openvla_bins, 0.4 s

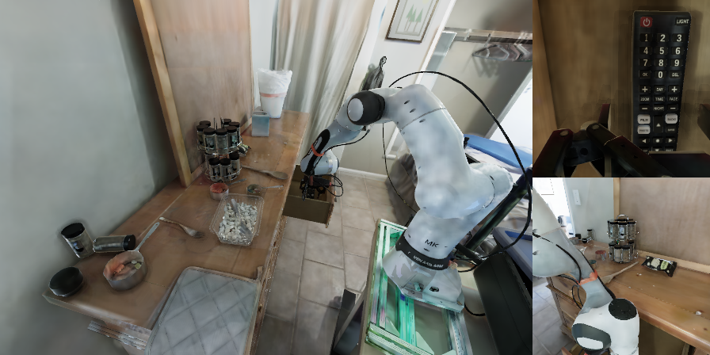R 262 110 1256, -6 83 55, -97 -18 17, 80. Camera 817, 6 -84 -55

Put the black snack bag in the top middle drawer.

130 114 117 126 128 128 232
